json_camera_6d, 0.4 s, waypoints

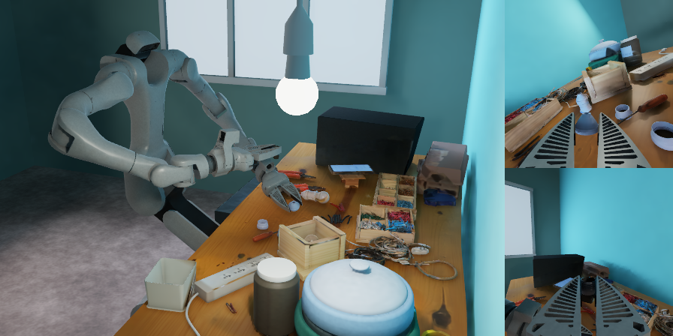R 72 -62 1731, 82 -20 54, 58 28 -77, 25. L 144 128 1861, 44 52 -74, -87 44 -21, 40. Camera 828, 0 -94 -34
{"right": {"position": [0.072, -0.062, 1.731], "rotation": [-0.004, -0.940, -0.340, 0.577, 0.276, -0.769], "gripper": 0.025}, "left": {"position": [0.144, 0.128, 1.861], "rotation": [-0.218, -0.735, -0.642, -0.873, 0.442, -0.209], "gripper": 0.040}}

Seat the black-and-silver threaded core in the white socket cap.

{"right": {"position": [0.070, -0.060, 1.731], "rotation": [-0.004, -0.940, -0.342, 0.577, 0.277, -0.768], "gripper": 0.021}, "left": {"position": [0.144, 0.162, 1.874], "rotation": [0.087, -0.823, -0.561, -0.908, 0.167, -0.385], "gripper": 0.026}}
